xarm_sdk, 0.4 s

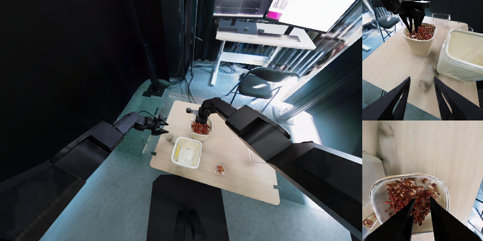R 592 -85 128, 4 14 -99, 96 -28 0, 29. L 533 128 151, 8 -82 -57, -99 -10 1, 50. Base. Camera 219 27 775, 51 1 -86, 0 -100 -2
right.set_servo_cartesian([592.1, -85.2, 128.4, 180.0, -8.2, 73.7])
right.set_gripper_position(245)
left.set_servo_cartesian([532.5, 128.2, 151.5, 179.4, -55.1, -83.7])
left.set_gripper_position(427)
base.move(0.0, 0.0, 0.0)

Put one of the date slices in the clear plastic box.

right.set_servo_cartesian([592.4, -85.0, 128.3, 180.0, -8.2, 73.7])
right.set_gripper_position(152)
left.set_servo_cartesian([532.8, 128.4, 151.6, 179.4, -55.1, -83.6])
left.set_gripper_position(431)
base.move(-0.1, -0.1, 0.0)
